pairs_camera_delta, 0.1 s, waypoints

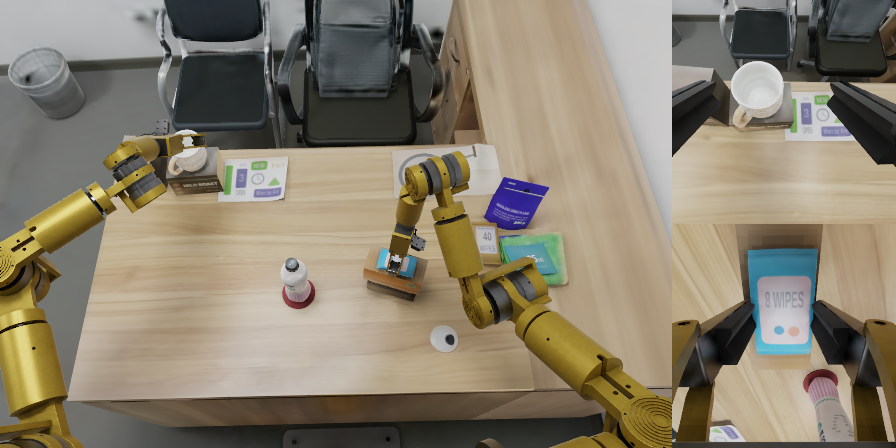R 149 94 1240, 1 45 89, -30 85 -43, 46. L -389 -216 1255, -1 -26 97, 100 -3 0, 90. Camera 1324, -2 -45 -89

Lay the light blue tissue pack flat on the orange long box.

R: position x=+1 y=+0 z=+1 rotation rx=-0.1 ry=+0.4 rz=+0.4 grip=-7 | L: position x=+0 y=+0 z=+1 rotation rx=-0.1 ry=+0.3 rz=-0.5 grip=+1
